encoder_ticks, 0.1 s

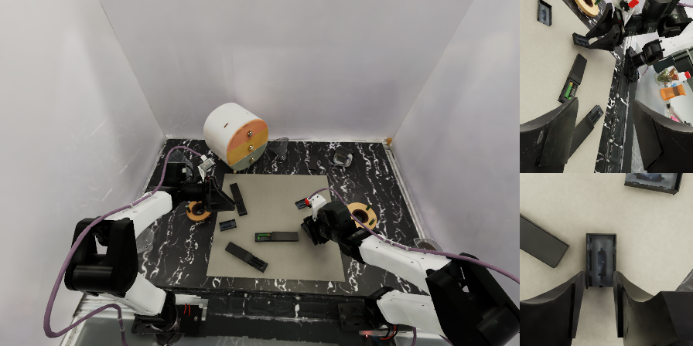R joints 27 74 26 3 -4 -5, 267 -163 43, 60 37 -71, 54 -84 1, 33. L joints -4 94 55 -8 79 -3, 299 118 187, 6 -99 -14, -65 -15 75, 60. Camera -81 8 817, 62 2 -78, -1 -100 -3
2350,2895,2342,2084,2000,1995,33,2003,3114,2673,1956,2951,2013,60

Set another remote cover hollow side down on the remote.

2370,2850,2314,2178,1973,1894,18,2003,3114,2673,1956,2951,2013,60
